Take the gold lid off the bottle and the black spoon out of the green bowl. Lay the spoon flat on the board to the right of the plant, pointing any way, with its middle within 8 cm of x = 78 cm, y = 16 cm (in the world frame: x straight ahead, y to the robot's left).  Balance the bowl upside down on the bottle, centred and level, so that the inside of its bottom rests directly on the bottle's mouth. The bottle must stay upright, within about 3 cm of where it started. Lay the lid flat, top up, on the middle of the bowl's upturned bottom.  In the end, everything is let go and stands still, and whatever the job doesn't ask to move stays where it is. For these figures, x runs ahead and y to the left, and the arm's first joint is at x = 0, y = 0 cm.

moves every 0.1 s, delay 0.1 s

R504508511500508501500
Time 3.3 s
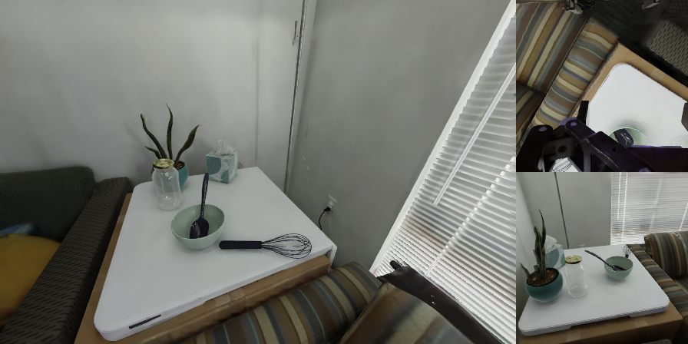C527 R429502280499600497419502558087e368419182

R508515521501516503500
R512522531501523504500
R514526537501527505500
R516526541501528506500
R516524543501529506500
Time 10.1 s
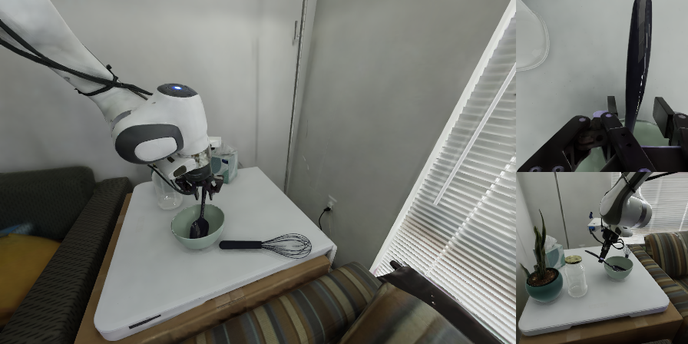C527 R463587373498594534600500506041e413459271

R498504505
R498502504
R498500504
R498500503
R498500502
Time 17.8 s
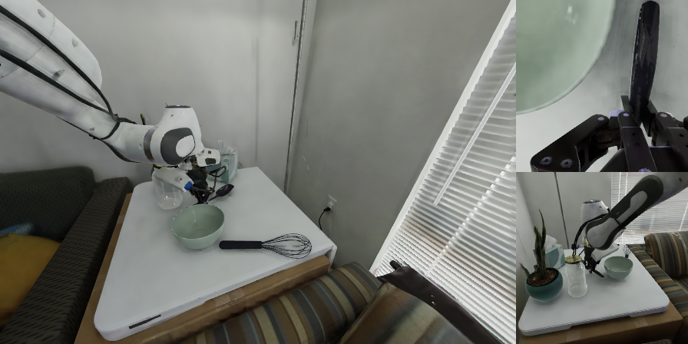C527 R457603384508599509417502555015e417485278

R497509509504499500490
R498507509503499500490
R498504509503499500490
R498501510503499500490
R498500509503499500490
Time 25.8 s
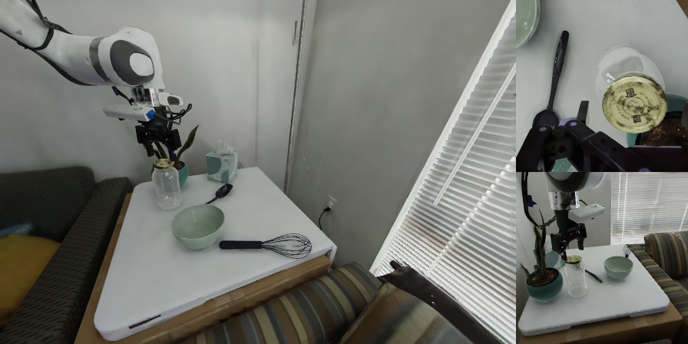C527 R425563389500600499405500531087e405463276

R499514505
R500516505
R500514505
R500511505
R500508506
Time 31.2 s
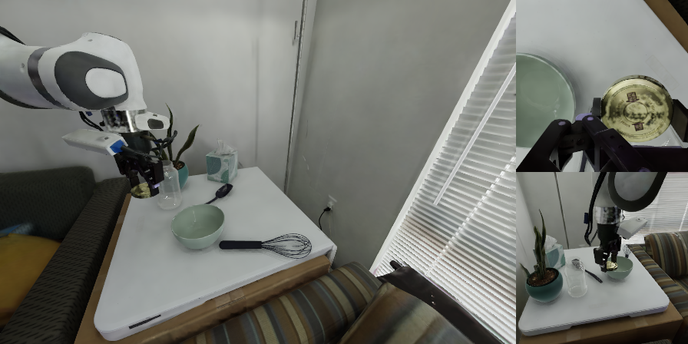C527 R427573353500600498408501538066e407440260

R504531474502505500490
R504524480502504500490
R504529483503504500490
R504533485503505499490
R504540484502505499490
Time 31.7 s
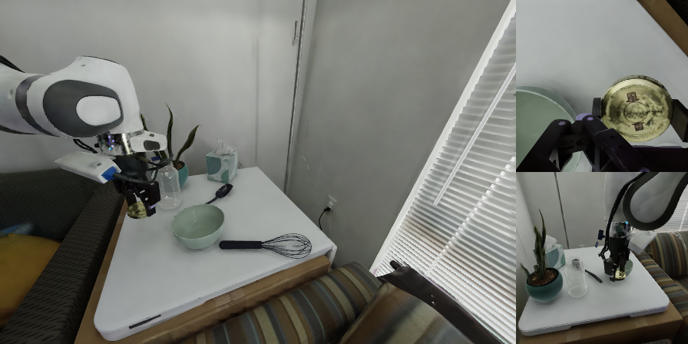C527 R427585345499600498409500542066e409442261

R504533488502504499490
R505534492502504499490
R505532496502503498490
R505531498502503498490
R505529499502503498490
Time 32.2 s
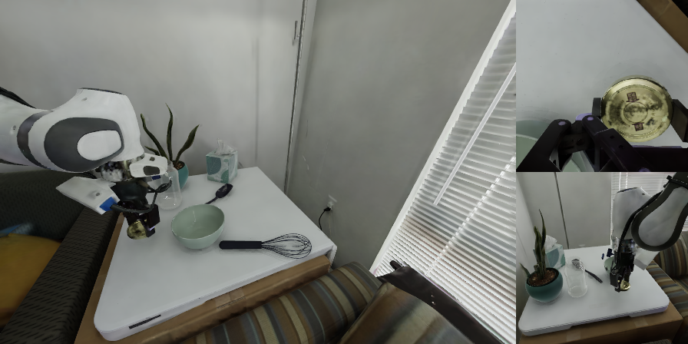C527 R427596341498600498410499544066e411446264

R505524500502502498490
R505519502502502498490
R506515504502502498490
R506513506502502497490
R507512507501501497490
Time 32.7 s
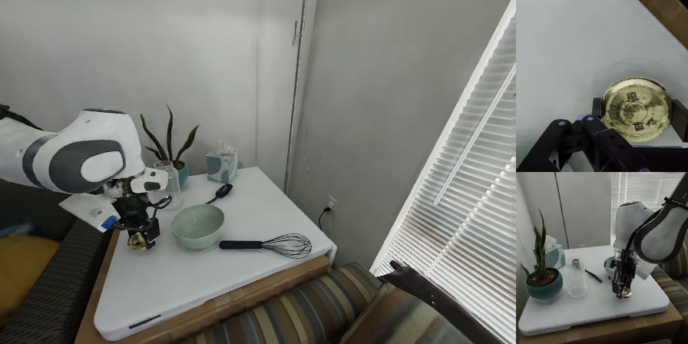C527 R427603339497600498411498545066e412451266

R507512507501501497490
R507513508502501497490
R507513508502502497490
R508510508502502498490
R508507508501501498490
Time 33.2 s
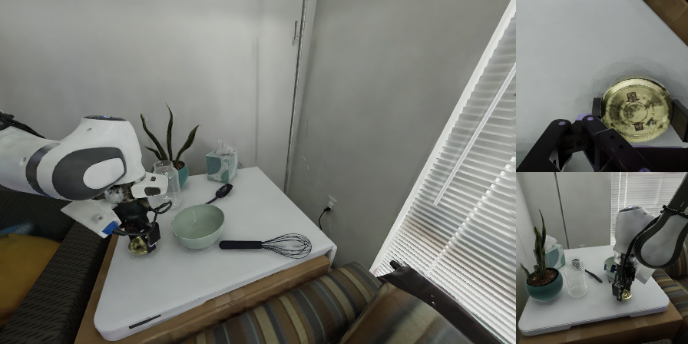C527 R426606339498600498411499545066e412453268

R508504508502501498490
R508503507502501498490
R507503506501501498490
R507503506501501498490
R506503506
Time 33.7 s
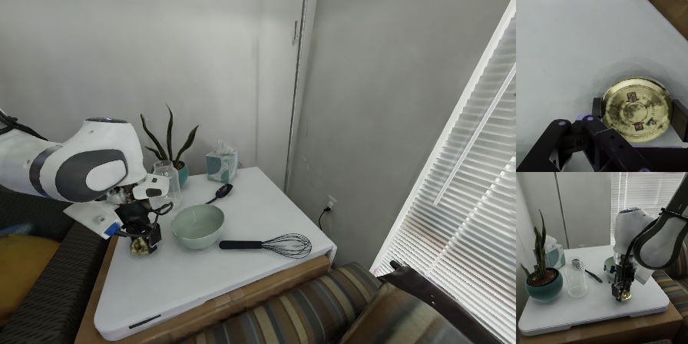C527 R428607339498600499411499545066e412454268

R504502504
R501502503
hold
hold
hold
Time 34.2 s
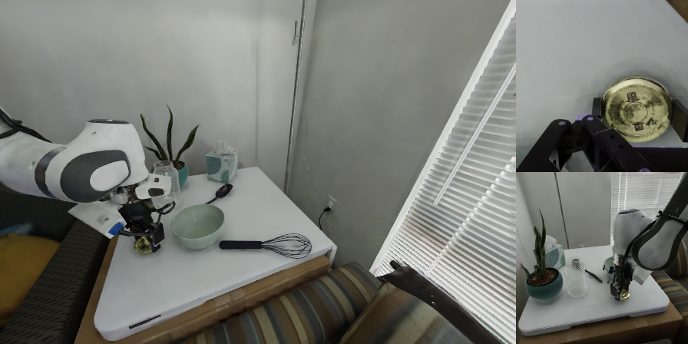C527 R428608341500600499411500545066e411454269

hold
hold
R500500499500500500514
R500500499500500500514
R500500499500500500514
R500500499500500500509
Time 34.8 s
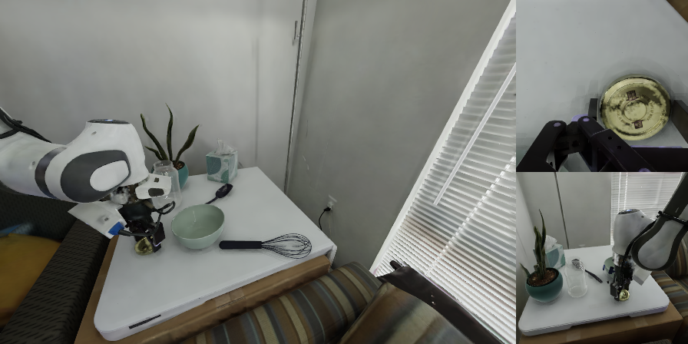C527 R429608341500600499411500545080e411454269

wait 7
R499476500
R500452500
R499431506
R496417509
R492416518
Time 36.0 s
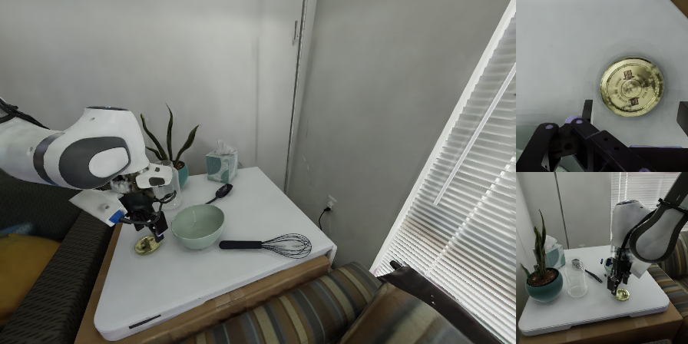C527 R430592346501600501411500546081e409448265

R491422526
R491435538
R492446549
R492455557498499502505
R492460563498500502505
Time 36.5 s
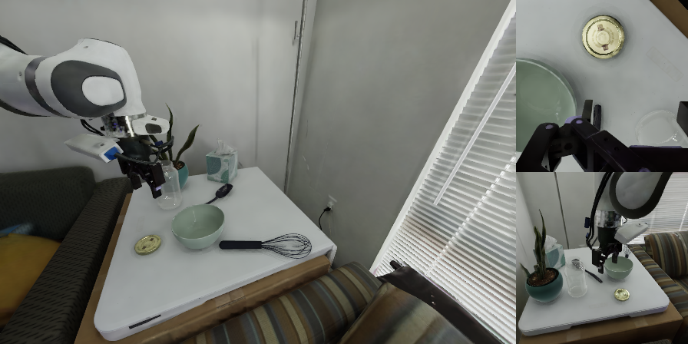C527 R427570360501600501411500545083e405442262

R494469560498500502505
R496478554
R498485545
R500490537
R501496532
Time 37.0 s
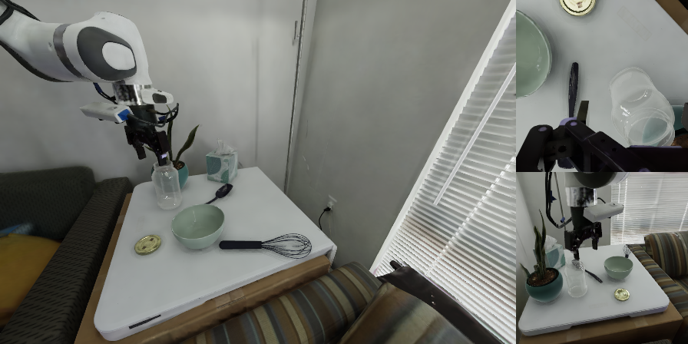C527 R424559378501600501410500544087e403448268

R502500527
R502502523
R502503519
R503503516
R503502514
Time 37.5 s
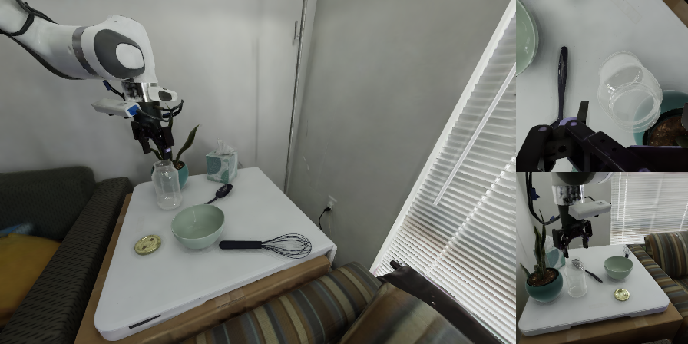C527 R423559387500600501410500544087e403456273

R504501512
R504501511
R504501510
R505500507
R505500504
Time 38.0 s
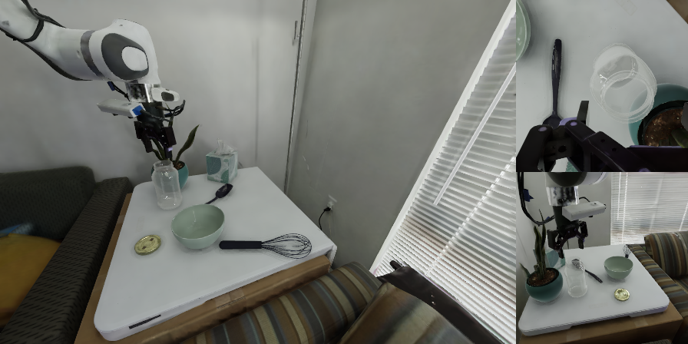C527 R423559390500600501410499544087e403460275

R505500501
R505500500
R505499499
R505499499
R505499499
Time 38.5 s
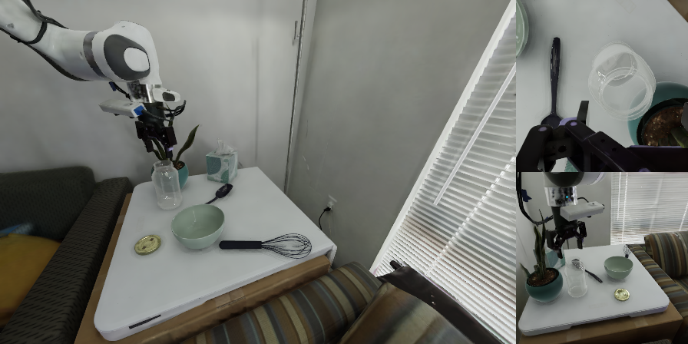C527 R423559390500600500411500545087e403461276

R504500500
R504501500
R503501499
hold
hold
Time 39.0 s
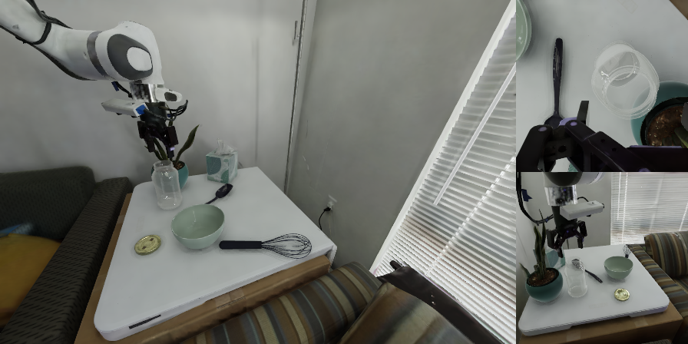C527 R424560390499600499411500546087e403462276

hold
hold
hold
hold
hold
hold
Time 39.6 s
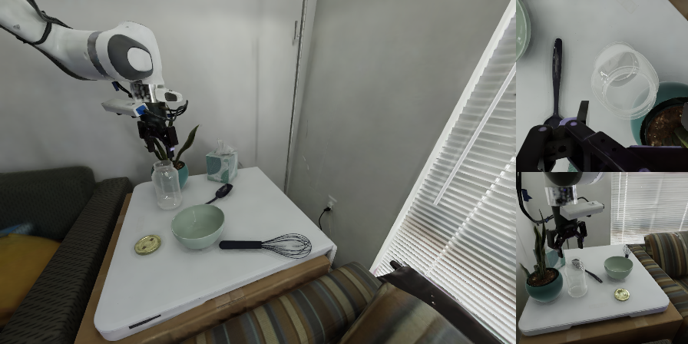C527 R424559391499600500411500546087e403463277

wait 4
R499508499
R499515499
R499521499
R499523501
R500520502
R500517503
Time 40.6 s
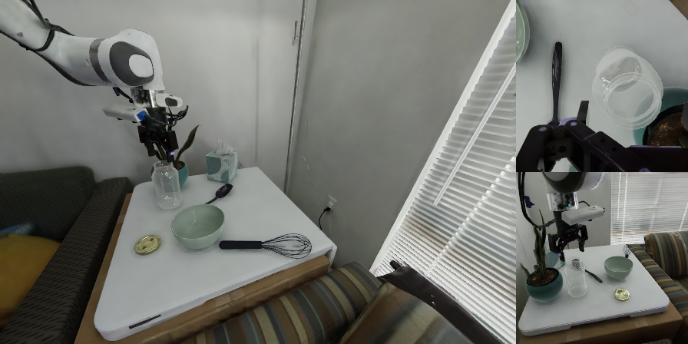C527 R424565390499600498411500545087e404464277

R500514503
R501513503
R501513503
R501514503
R501512503
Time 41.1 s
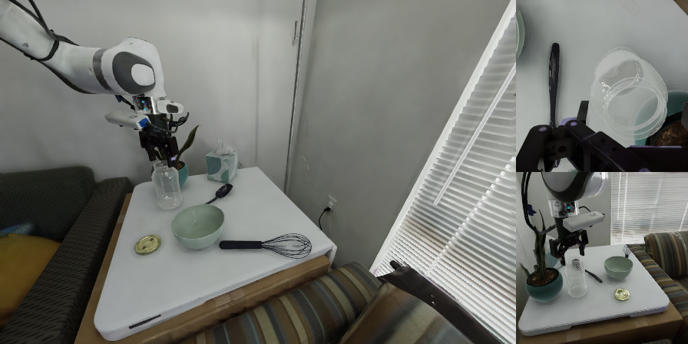C527 R424568390499600498411500545087e404466278

R501509503
R501506503
R501504503
R501503502
R501503501
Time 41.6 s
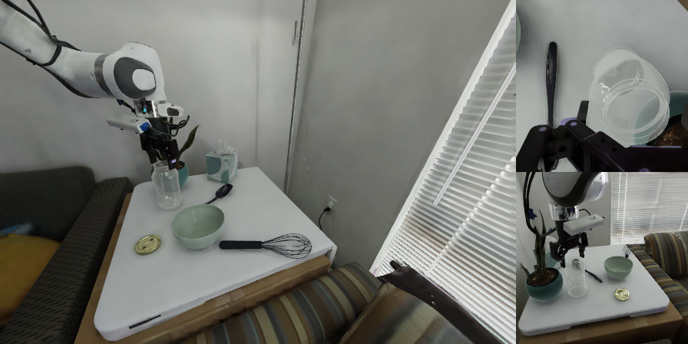C527 R424570390499600499411499545087e404467278

R501502500
hold
hold
hold
hold
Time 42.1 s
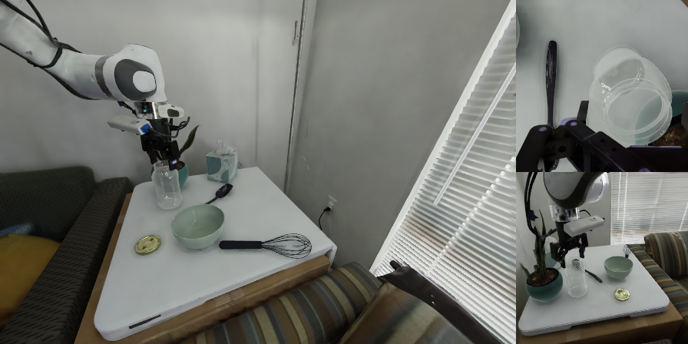C527 R424571390499600500411499545087e404467278

hold
hold
hold
hold
hold
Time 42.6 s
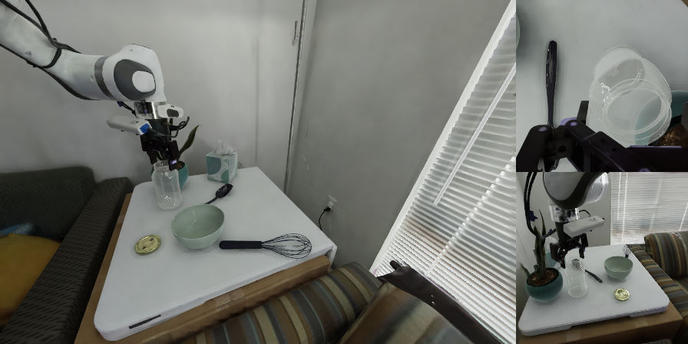C527 R424571390500600499411500545087e404467278

hold
R500499500500500500460
R500499500500500500460
R500499500500500500460
R500499500500500500460
R500499500500500500460
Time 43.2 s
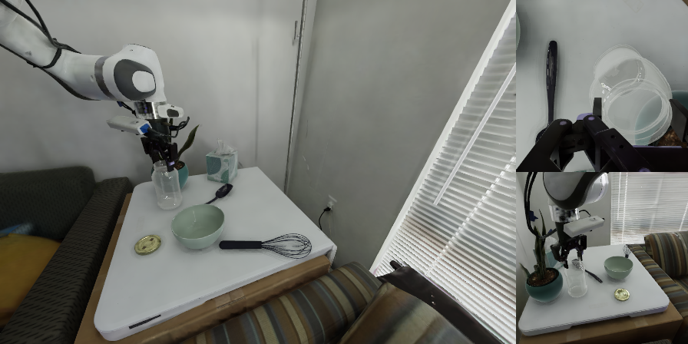C527 R424571390500600500411500545060e404467278

R500499500500500500460
R500499500500500500460
R500499500500500500460
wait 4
R500496500
R500492499
R502491495
R503491491
R503491490
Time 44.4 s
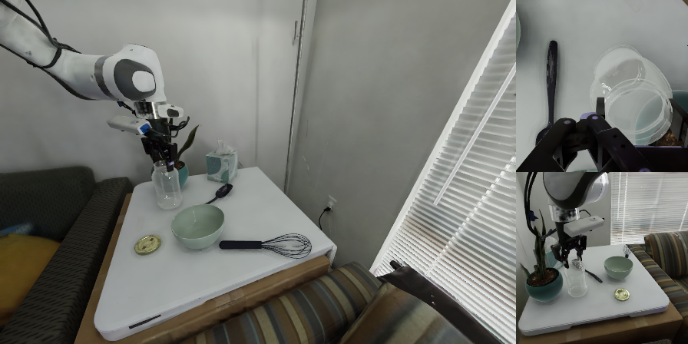C527 R424570390500600499411500546060e404466278

R503492488
R503493487
R504494486
R503496489
R502497491
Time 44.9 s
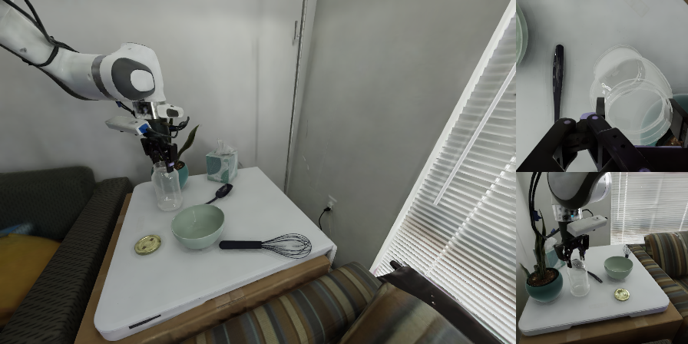C527 R425570387500600499411501546060e404464277

R500498494
R500499495
R500499495
R500499496
R500499496
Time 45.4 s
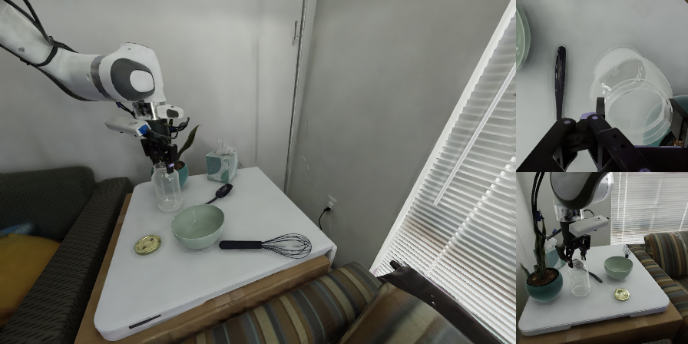C527 R426571387501600499411501546060e404463276

R500499496
R500499496
R500499496
R500499496
R499499497
R498499499
R497499500
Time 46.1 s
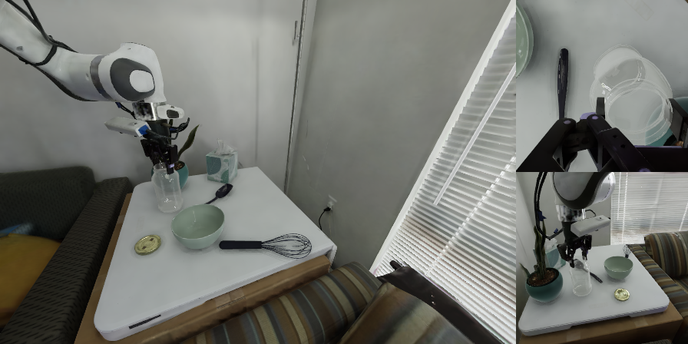C527 R426571385500600499411501546060e405462276

R497499501
R498499502
R498499502
R499499502
hold
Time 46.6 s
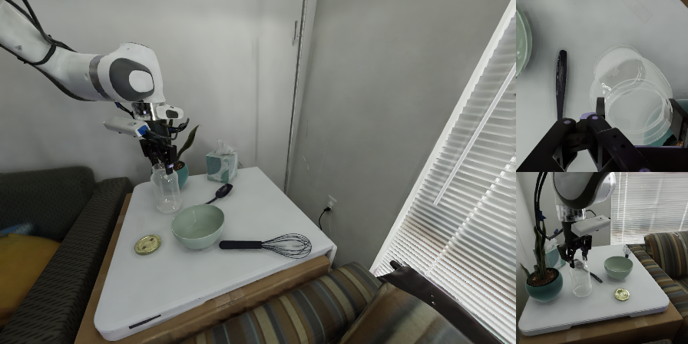C527 R425571385500600499411500545060e405461276

R501499502
R501499502
R501499502
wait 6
R500500501500500500524
R500500501500500500524
R500501500500500500524
R500502499500500500517
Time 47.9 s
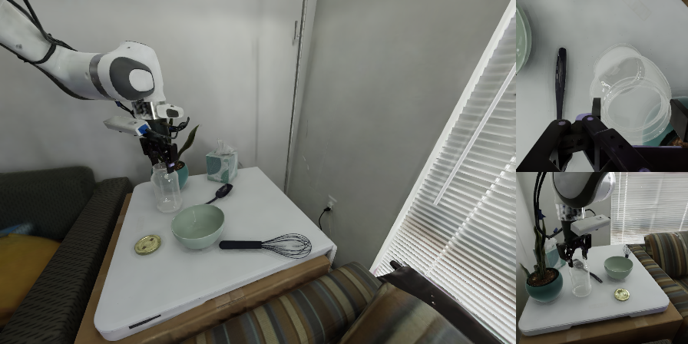C527 R426569386500600500411500545075e405461276

R499505497499500500509
R499506497
R499506497
R499505497
R499505497
R499504498
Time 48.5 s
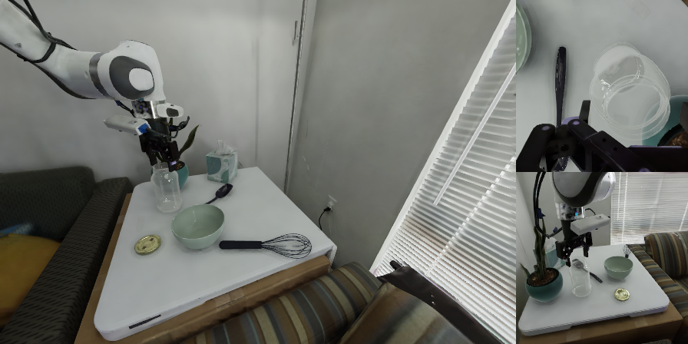C527 R426570386500600500411500545084e405461276

R500502499
hold
R500477498501501499500
R499453496502501498500
R495437484507502492495
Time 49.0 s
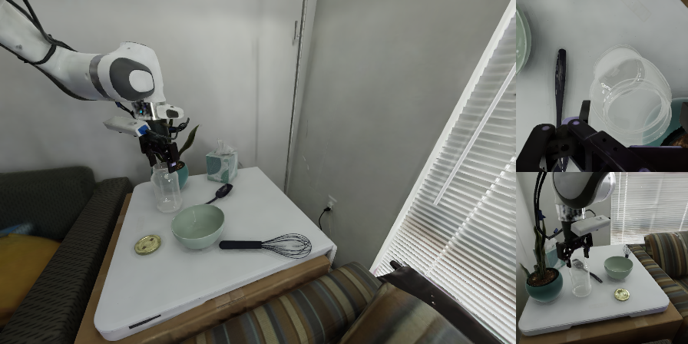C527 R426566387500600502411500545084e403456272

R491428469512504487495
R485434450515505482491
R483443432517506480494
R486465435511505485490
R485482427508504488494
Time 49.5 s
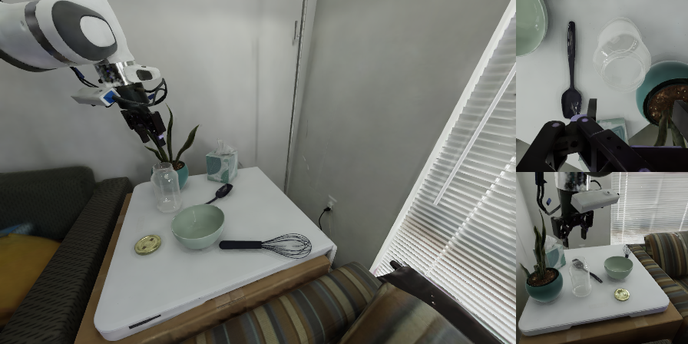C527 R422543381518596519413506549071e396439261

R488489432509504489500
R489483441512504488500
R496486443515504486494
R502490444517504485494
R504494453514504489500
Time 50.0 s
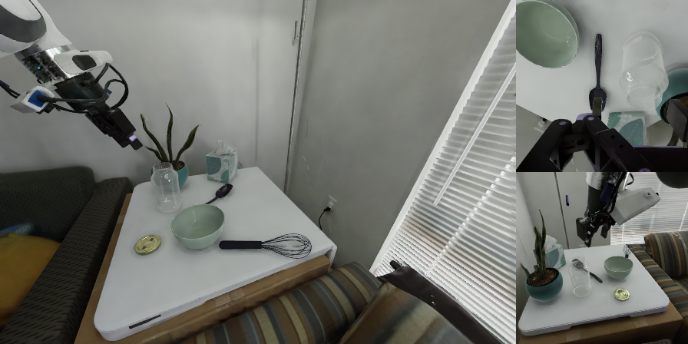C527 R422542360538587531418517555061e389425245

R510507470513503492494
R516515489513503492494
R522523502514503490500
R524530510514502490494
R525535517514502489494
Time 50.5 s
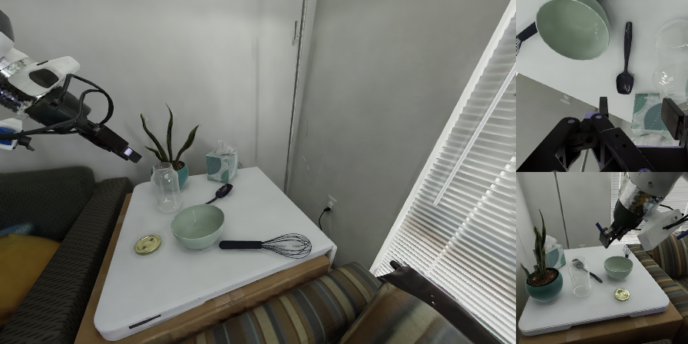C527 R429547353550577540423519560053e388424244

R525535524515502489500
R527535528515502489494
R528535530515502488494
R528535530515501488500
R527536529515501488494
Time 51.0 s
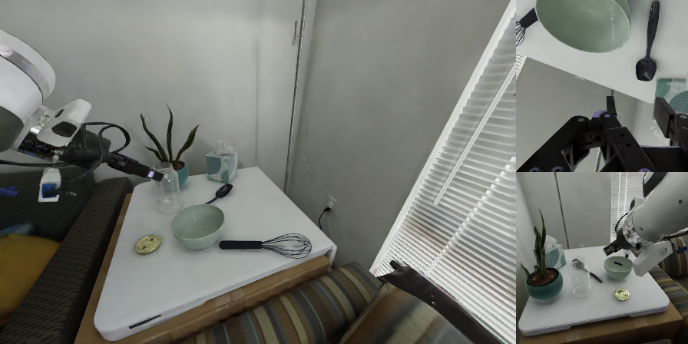C527 R441560356563561548429521567043e388433256

R524538529515501488494
R521536528514501489500
R513529525511499492500
R509526524509499493494
R507521522508498494494
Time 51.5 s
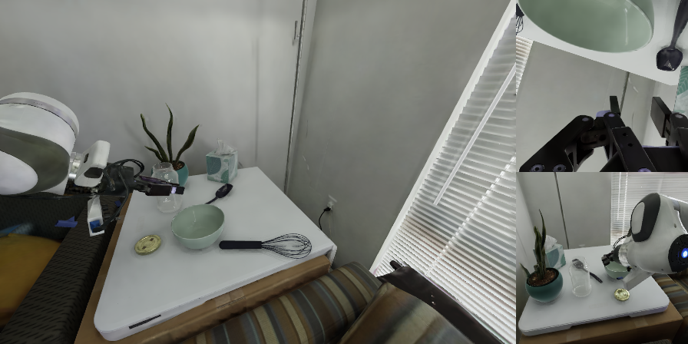C527 R451572361573544553434522572034e388444268

R505519521508498495500e510526518
R503517519508498496500e512523515
R502517517507498497500
R504514515505499498500
R503513514505498499500
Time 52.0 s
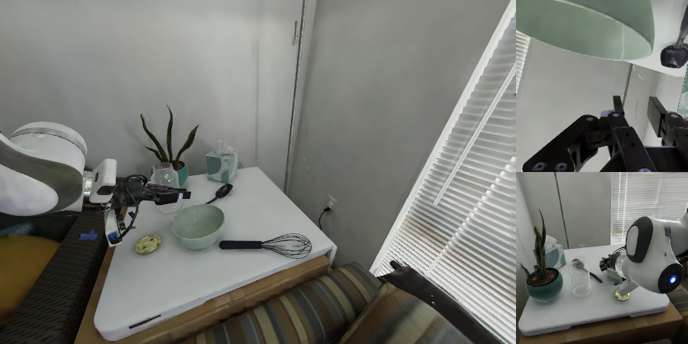C527 R454577364576535555437522574030e389452273

R502511514505498499500e515515507
R502511513505498499500e518515507
R502512512504498499500
R502510511503498500500
R500507510503498500500
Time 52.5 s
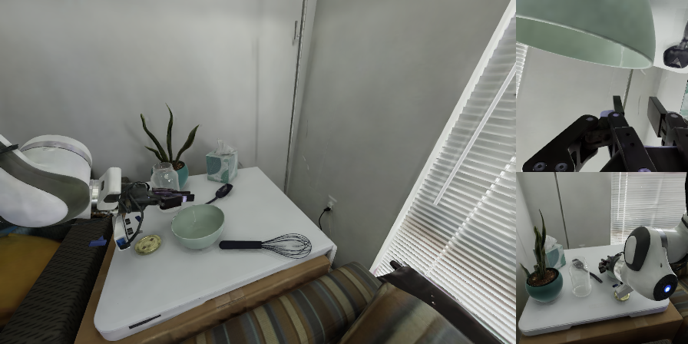C527 R456580365577531556437521575030e392455275

R497504510502498501500
R496503510502498501500
R496503509502498501500
R497503508502498501500
R498503507
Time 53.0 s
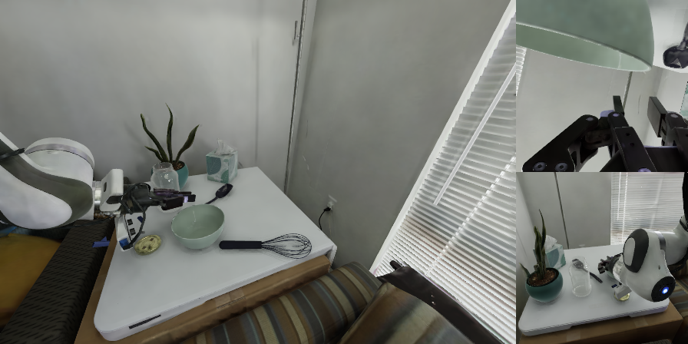C527 R455580367577530557437520575030e393457276

R499503504
R500502502
hold
hold
hold
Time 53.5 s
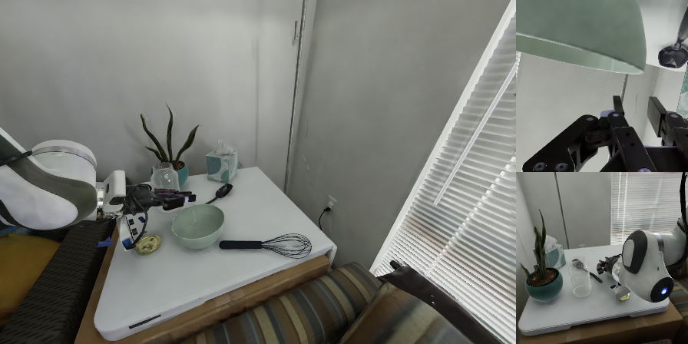C527 R455582367576530557436519574030e394458276

hold
R500505500
R500510499
R501514499
R501515499e513510503
R501512500e516508501
R502511500500500500494
R504509499499500500494
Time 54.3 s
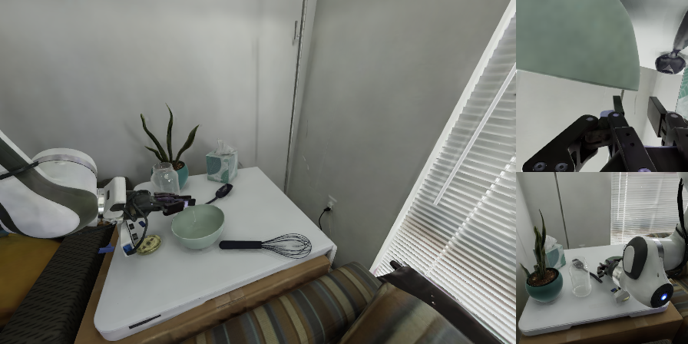C527 R455586367576530558436518575028e396460277

R503509500499500500495
R502509500e513507500
R501507500e515506499
R501506499
R502504499
